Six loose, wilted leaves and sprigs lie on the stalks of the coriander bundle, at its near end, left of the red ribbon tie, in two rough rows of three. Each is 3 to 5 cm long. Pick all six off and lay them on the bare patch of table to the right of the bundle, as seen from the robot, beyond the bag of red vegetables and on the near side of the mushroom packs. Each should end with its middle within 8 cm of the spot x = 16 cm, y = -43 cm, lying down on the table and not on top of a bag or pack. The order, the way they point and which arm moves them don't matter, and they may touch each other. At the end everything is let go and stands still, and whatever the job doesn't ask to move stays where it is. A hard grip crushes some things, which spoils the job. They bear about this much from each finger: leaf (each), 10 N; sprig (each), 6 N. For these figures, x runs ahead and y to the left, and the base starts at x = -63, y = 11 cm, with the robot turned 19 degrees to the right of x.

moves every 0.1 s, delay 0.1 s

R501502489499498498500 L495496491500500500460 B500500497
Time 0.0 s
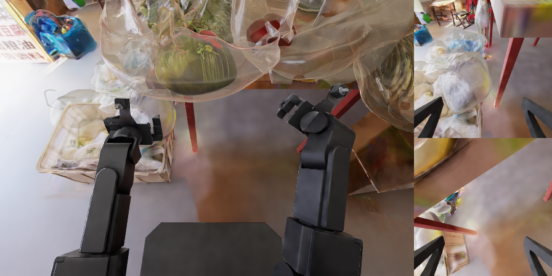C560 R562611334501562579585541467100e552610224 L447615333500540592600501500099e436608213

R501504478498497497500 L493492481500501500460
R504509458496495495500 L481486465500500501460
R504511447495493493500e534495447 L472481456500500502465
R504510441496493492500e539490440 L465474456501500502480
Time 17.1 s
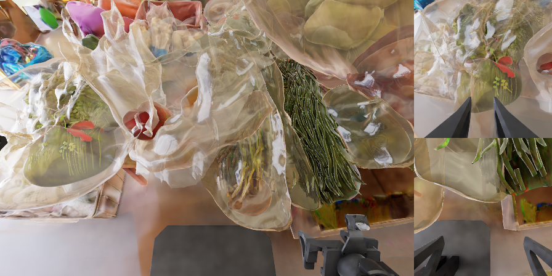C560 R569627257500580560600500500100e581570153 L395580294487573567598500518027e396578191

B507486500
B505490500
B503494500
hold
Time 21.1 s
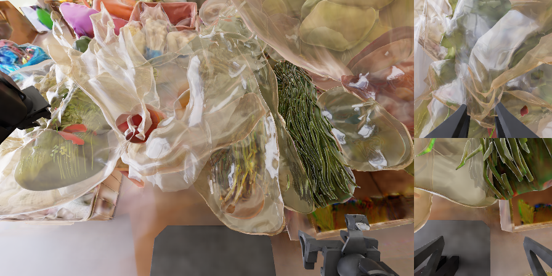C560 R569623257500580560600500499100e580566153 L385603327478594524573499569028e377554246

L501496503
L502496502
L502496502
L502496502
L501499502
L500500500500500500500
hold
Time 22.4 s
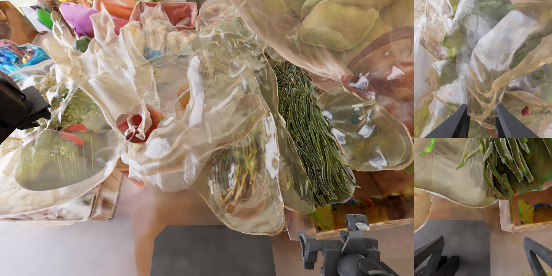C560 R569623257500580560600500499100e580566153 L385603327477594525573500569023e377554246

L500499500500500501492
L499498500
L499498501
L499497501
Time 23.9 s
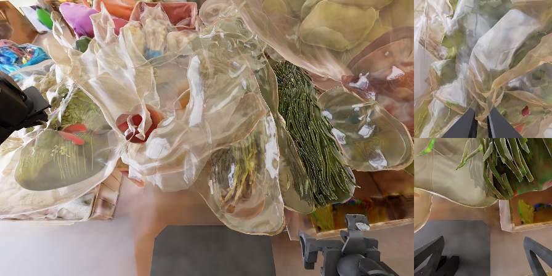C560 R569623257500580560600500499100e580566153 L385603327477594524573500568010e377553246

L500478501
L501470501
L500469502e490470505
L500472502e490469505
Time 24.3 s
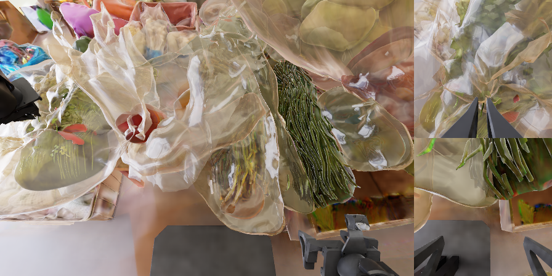C560 R569623257500580560600500499100e580566153 L385597326477595523573501569010e375549247

L499483500
L503495501
L505504499
L504503500
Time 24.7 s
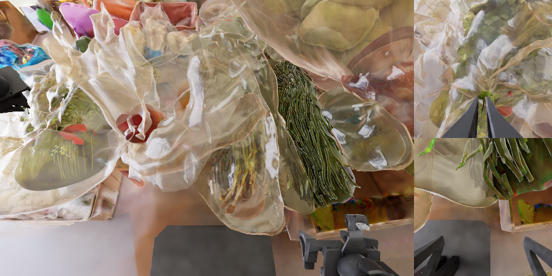C560 R569623257500580560600500499100e580566153 L384589327476594525573501569010e373541248

L504502500
L504502500
L503502500
L502501500
hold
L513500501500504499500
L525499503501509499500
L546498508502515500500
L561498512503518500500e508501524
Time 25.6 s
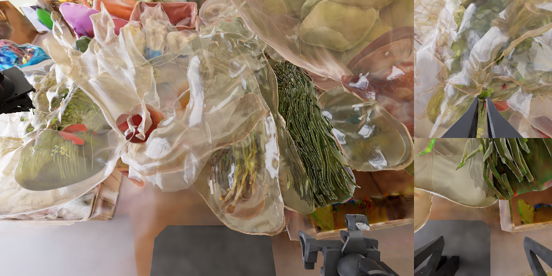C560 R569623257500580560600500499100e580566153 L387589327477594526576500565010e373541248

L574498519503521498500e513503535
L573496521503522500500
L573499527503521499500
L573503530502521499500
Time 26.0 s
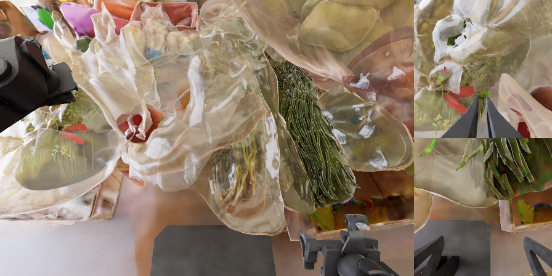C560 R569623257500580560600500499100e580566153 L416589334486593535592499540010e379544262

L566503537503524500500
L560506541503527501500e527502538
L550509545502523501500e528499536
L546509549503521502500
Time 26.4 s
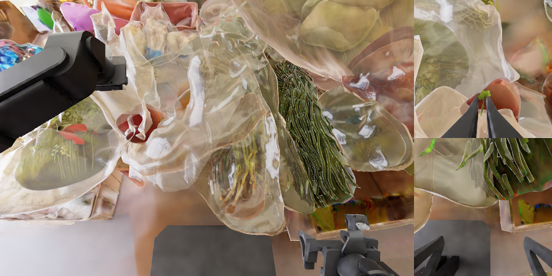C560 R569623257500580560600500499100e580566153 L444590348503591542600497500010e390548277

L546512551502519500500
L545514549501518501500
L537516548502519501500
L533520544502522501500
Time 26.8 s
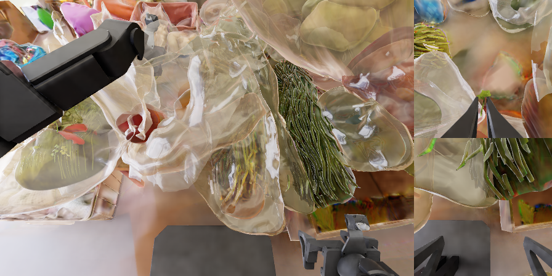C560 R569623257500580560600500499100e580566153 L464593364515589543595498470010e402549289

L523538541500510502500
L521552541498498502500
L516562527497497502500
L505563519497496503500e545519510
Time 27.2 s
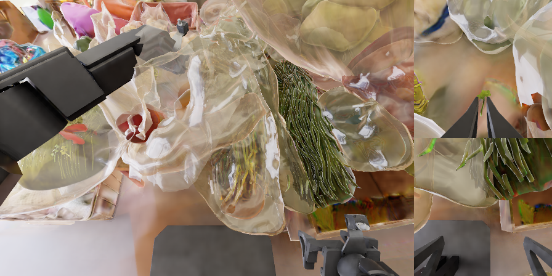C560 R569623257500580560600500499100e580566153 L482607381527587542586498449010e420550300

L490554510497495503500e529517503
L487549500495494501500
L490531497496497501500
L495518498497498501500
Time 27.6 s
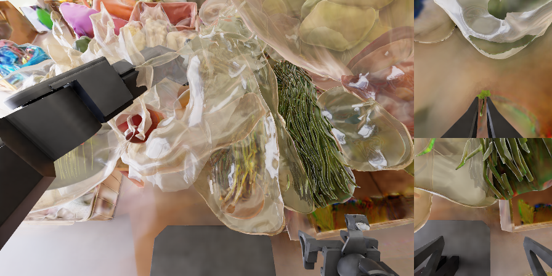C560 R569623257500580560600500499100e580566153 L482623385524588542587500451010e431554303

L498511498
L499508497
L499507497
L499507497
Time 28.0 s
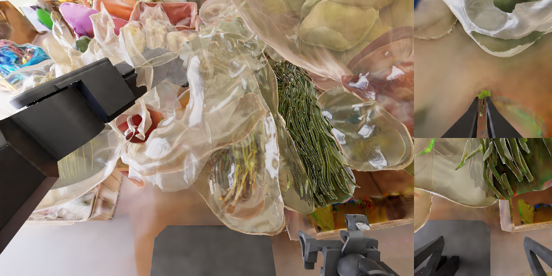C560 R569623257500580560600500499100e580566153 L481624386523588542588500452010e433555303

L499507497
L499507497
L499507497
L500505497
L500502499
hold
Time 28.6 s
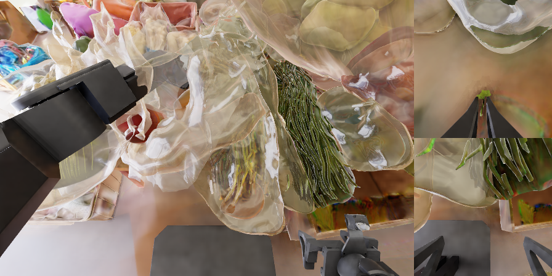C560 R569623257500580560600500499100e580566153 L481626385523588541588499452010e433555303

hold
hold
hold
L500499500500500500509
L500499500500500500509
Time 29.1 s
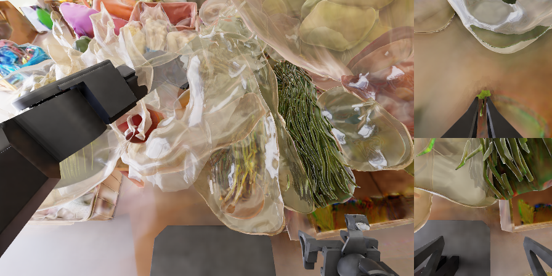C560 R569623257500580560600500499100e580566153 L481626385523589541588499452012e433555303

L500499500501500500506
hold
hold
hold
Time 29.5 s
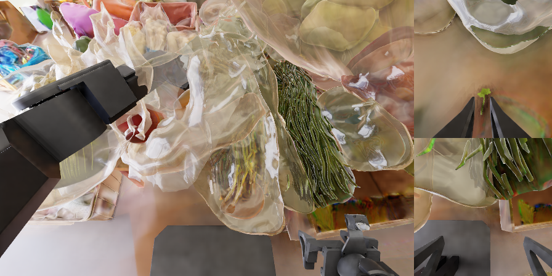C560 R569623257500580560600500499100e580566153 L481626385523588541588500452019e433555303

L500487498
L500474497
L498450493
L488434491
L475431481503501498509
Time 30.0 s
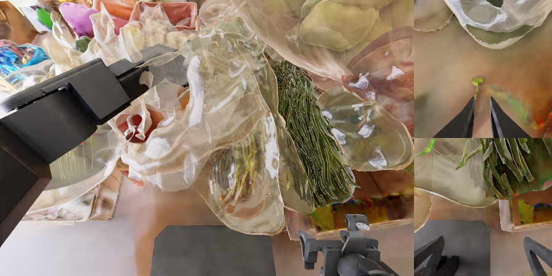C560 R569623257500580560600500499100e580566153 L481618380521590538588500453019e426554301

L469432473504500498509
L458447464503497499505e443495465
L453464456501495499500e446500458
L452481449500494499500
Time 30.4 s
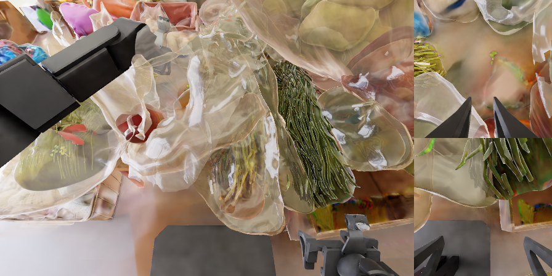C560 R569623257500580560600500499100e580566153 L465597369519590539591500458027e405550291

L449485447499495500500
L448480450500495500500
L446479452500495501500
L445484451499495501500
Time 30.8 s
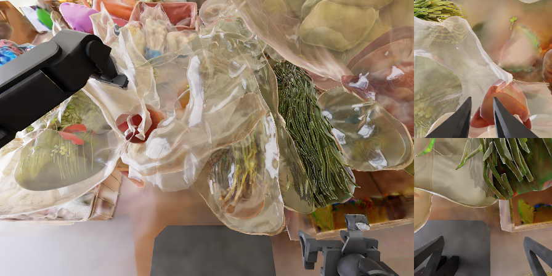C560 R569623257500580560600500499100e580566153 L443593349515591538594499467027e386547271

L443488452499494501500
L441492453499494501500
L440494453499495502500
L438497454499495503500
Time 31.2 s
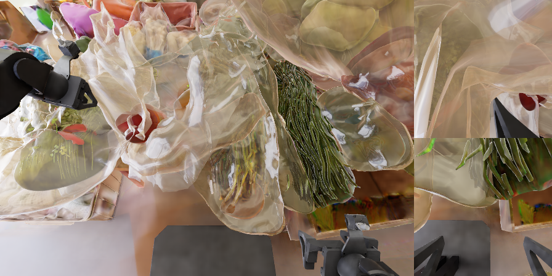C560 R569623257500580560600500499100e580566153 L420591330512592537597497475027e372534250

L437500456499495503500
L437502457498494503500
L436504458497493504500
L443514467497494504500
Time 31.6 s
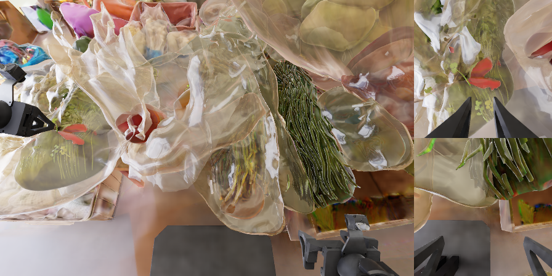C560 R569623257500580560600500499100e580566153 L398591314510592537598497481027e366513233

L451525472496494504500
L472530483497496502500
L485529490497498501500
L492515498
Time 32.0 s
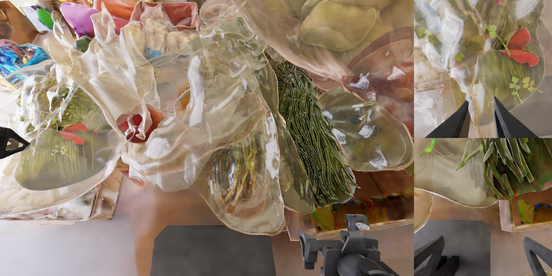C560 R569623257500580560600500499100e580566153 L384600305505593536599500485027e366504231

L497509499
L497502499
L497501500
L497501499
L498501499
L498501499
hold
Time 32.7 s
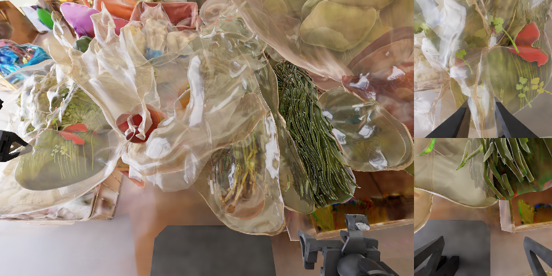C560 R569623257500580560600500499100e580566153 L383602305505594535599500486027e366506232

hold
hold
hold
L500502501500503500500
L501505502500507500500
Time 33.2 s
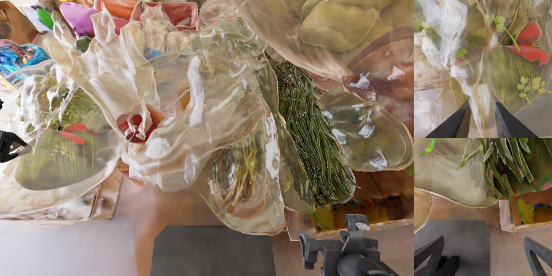C560 R569623257500580560600500499100e580566153 L383603305505594535599500485027e366507232

L500508502500504500500
L500509501
L501508500
L501507500
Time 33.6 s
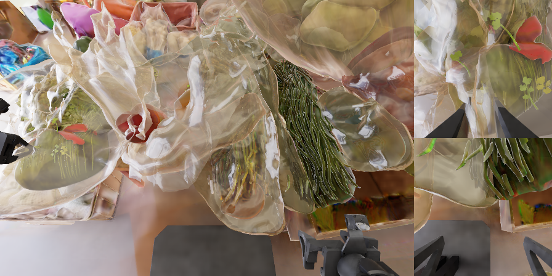C560 R569623257500580560600500499100e580566153 L383605305507594535598501480027e366509232

L500505499
L500502499
L500501499500500500482
L500500500500500500482
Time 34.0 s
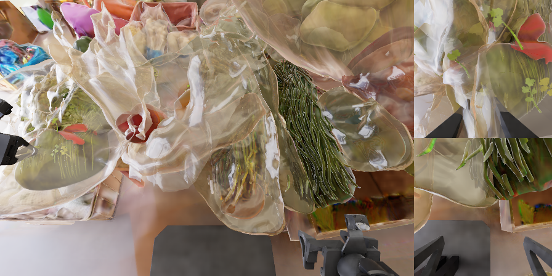C560 R569623257500580560600500499100e580566153 L383607305507594535598501480022e366510233

L500500499499500500492
hold
hold
hold
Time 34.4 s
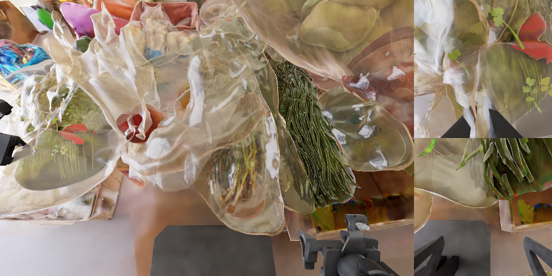C560 R569623257500580560600500499100e580566153 L383607305506594534598501480010e366510233

L501496500
L501492500
L501481501
L501470502
L501461502
L501456506503502501500
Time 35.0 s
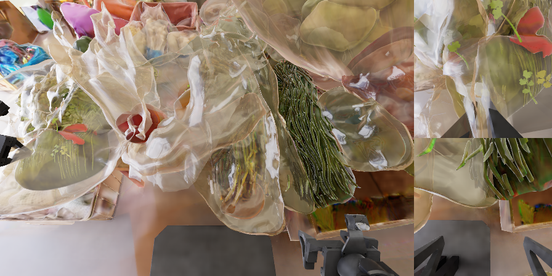C560 R569623257500580560600500499100e580566153 L382604303506595531598499481010e366507232

L503467509504502500500
L504480508504501500500
L505488505
L505488505
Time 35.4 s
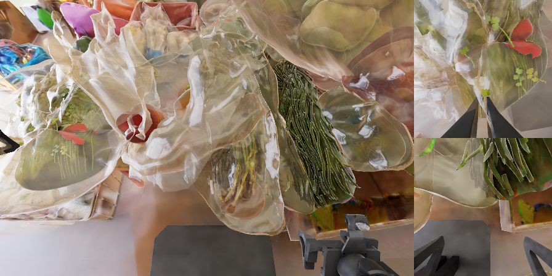C560 R569623257500580560600500499100e580566153 L382597303506595532598500481010e366502230

L504489505
L503489505
L502490504
L500493503
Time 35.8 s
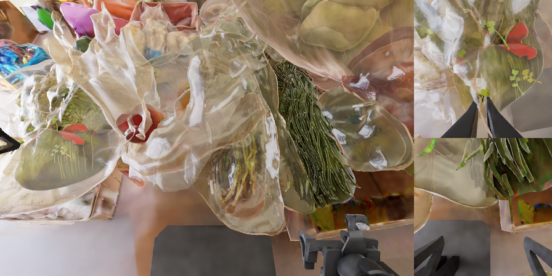C560 R569623257500580560600500499100e580566153 L383596304507594533598500480010e366501230

L501496502
hold
hold
hold
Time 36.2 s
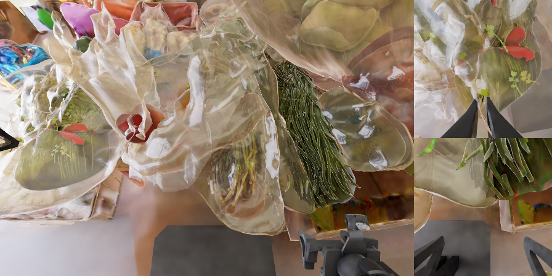C560 R569623257500580560600500499100e580566153 L383595304507594534598500480010e366501229

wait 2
L510498507500501500500
L520496514501502499500
L541494528503505498500
L558497534502506497500
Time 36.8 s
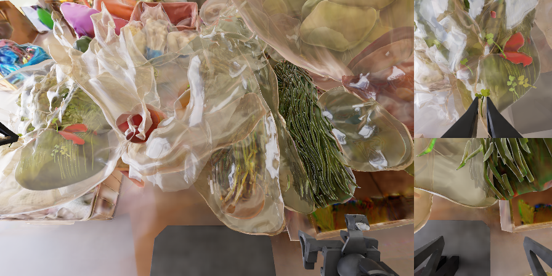C560 R569623257500580560600500499100e580566153 L385592308504594533598503480010e366504230

L572495543504507495500
L572493545504507496500
L572494547504506495500
L570496548503506496500
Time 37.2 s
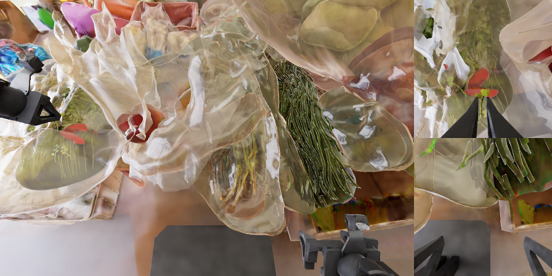C560 R569623257500580560600500499100e580566153 L405591321507594534597502475010e367523239

L566501549502507497500e531554555
L562508550502506497500e536546557
L557513551501504496500
L552513552501505499500
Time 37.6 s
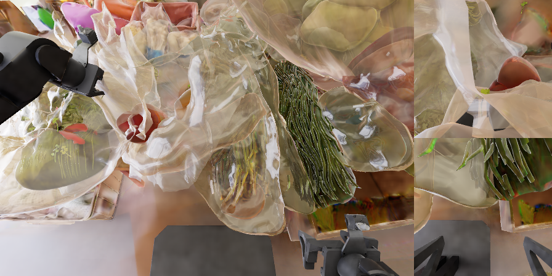C560 R569623257500580560600500499100e580566153 L435588343515591540594500465010e380545262

L551517553500505500500
L552520553499505499500
L550524553500506499500
L546529553501506500500
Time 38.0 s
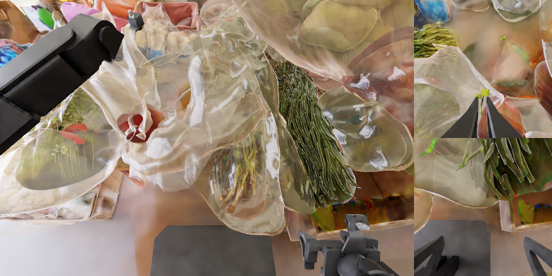C560 R569623257500580560600500499100e580566153 L456591364521588542590499456010e397552282

L537546546
L532559541497499502500
L519571526495498503500
L508574516495497503500
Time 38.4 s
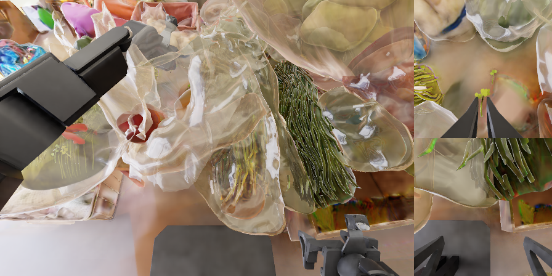C560 R569623257500580560600500499100e580566153 L472602381526586544587499450010e415554296

L496561507496497503500
L493550499495497503500
L496533496496499503500
L499524494496500503500
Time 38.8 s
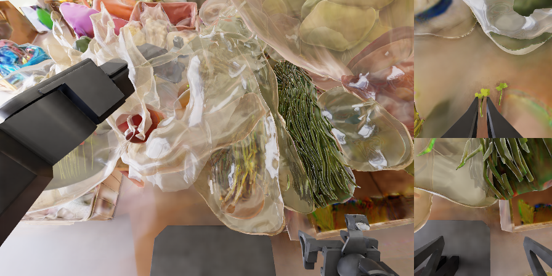C560 R569623257500580560600500499100e580566153 L474621387525587543588499452010e427556300

L503516494e507508498
L504512494e506508497
L507509494
L506514491
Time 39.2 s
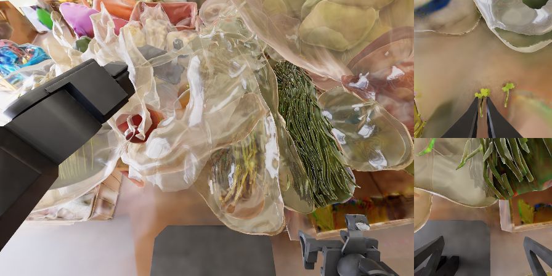C560 R569623257500580560600500499100e580566153 L472623388522588543588501452010e429557301

L506514491
L506514491
L504512493
L500506496
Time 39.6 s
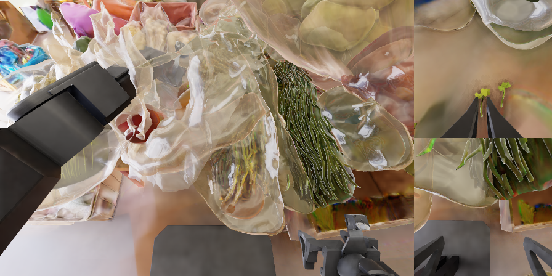C560 R569623257500580560600500499100e580566153 L474626386523588541588500452010e430558301

L499502499
hold
hold
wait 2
L500500499500500500510
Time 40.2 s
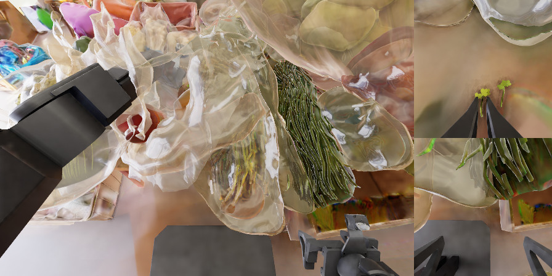C560 R569623257500580560600500499100e580566153 L474627386522589541588500452010e430558300

L500499500500500500509
L501499500501500500505
hold
hold
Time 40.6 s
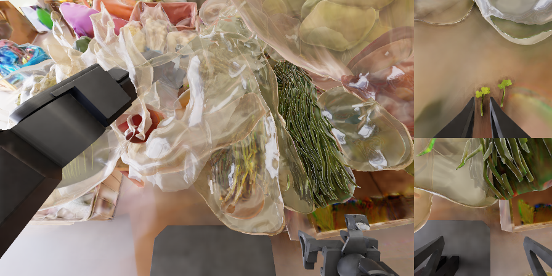C560 R569623257500580560600500499100e580566153 L474627385522589541588500452018e430558300

L501498500
L501486499
L501474498
L499452495
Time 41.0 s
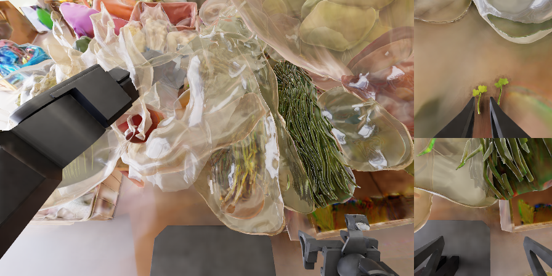C560 R569623257500580560600500499100e580566153 L475625384521589540588500452018e429558300

L489439492
L478436481503500498510
L474439470503500498510
L463456459502490499505
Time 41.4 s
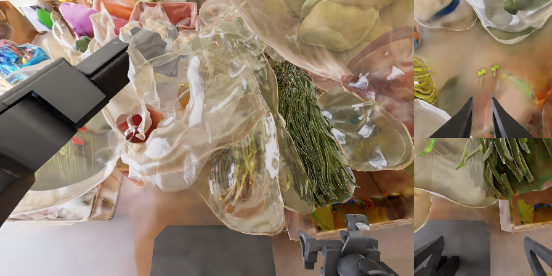C560 R569623257500580560600500499100e580566153 L469605378521590539589499454025e416557294

L458471452500481500500e457511459
L460480446499485500500e459508456
L461480447500489498500
L452478450501487500500
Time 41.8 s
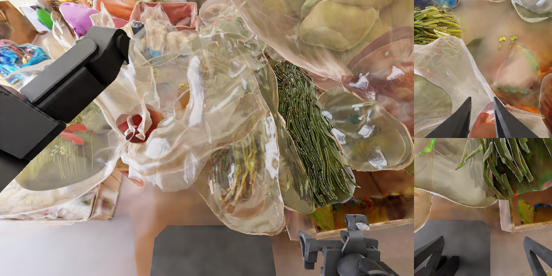C560 R569623257500580560600500499100e580566153 L451596359511591540597498477027e399559279

L451480450500485500500
L451484452499486500500
L448486456499486501500e462469458
L441489460499486501500e462462456
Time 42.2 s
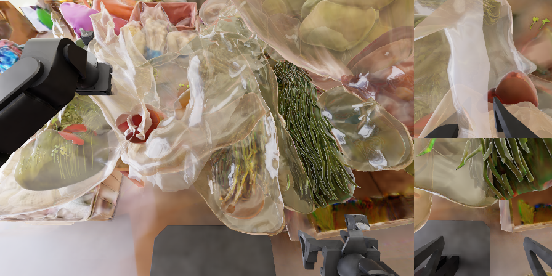C560 R569623257500580560600500499100e580566153 L431591340503592539600497501027e384555262

L436490463499489503500
L436498465498488502500
L432497472499487502500
L433497476498486502500
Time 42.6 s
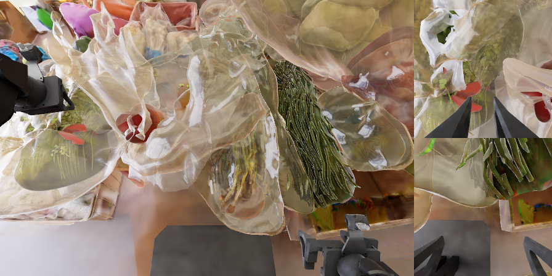C560 R569623257500580560600500499100e580566153 L407590326496593536598497518027e372542244

L430499478497484503500
L442510483498487502500
L453519486498491502500
L473525491498495501500
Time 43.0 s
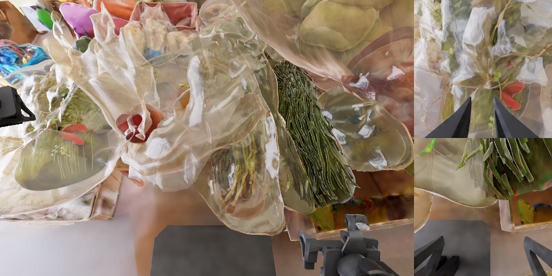C560 R569623257500580560600500499100e580566153 L385593319490594534594498534027e367532233

L483524496499496502500
L493513499
L498508498
L498503498
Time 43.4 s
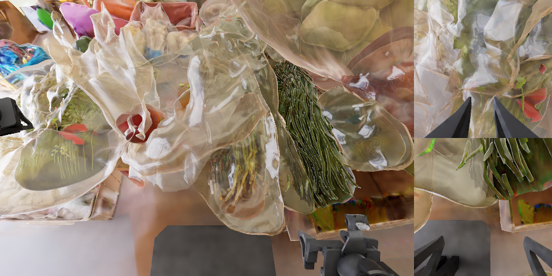C560 R569623257500580560600500499100e580566153 L380599318487593533593500537027e368533232

L498503499
L498503499
L498502499
L498501500
L499501500
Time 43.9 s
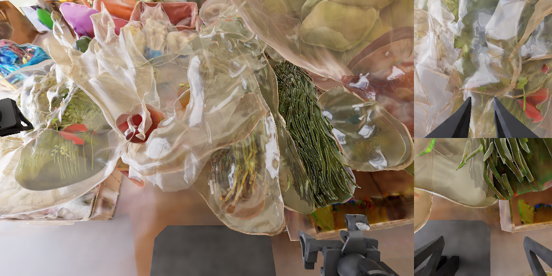C560 R569623257500580560600500499100e580566153 L379599318486593533593500537027e368533232

hold
hold
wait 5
L500501501500502500500
L500504501
